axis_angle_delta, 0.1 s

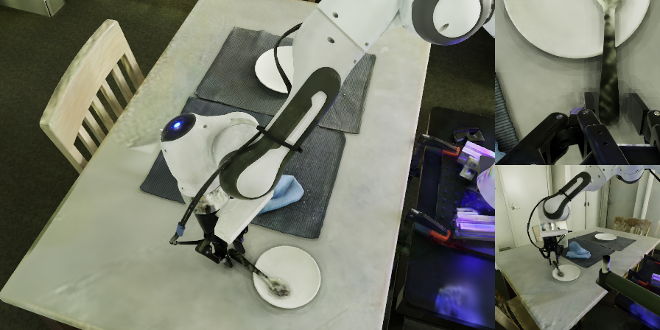R 539 346 18, -32 11 -94, 33 95 0, 38. Camera 344 826 977, 20 -59 -78, -95 -33 0

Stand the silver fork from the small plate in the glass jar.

position: -0.1 -0.2 0.2; rotation: 0.11 -0.08 0.99 0.2; gripper: 3.8
